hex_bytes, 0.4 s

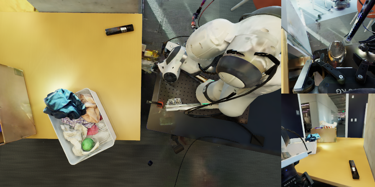R 227 1033 354, 25 72 65, 93 0 -36, 88. Camera 1122, 0 100 7, 100 0 0

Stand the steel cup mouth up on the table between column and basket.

7FD7FD89C800800800016
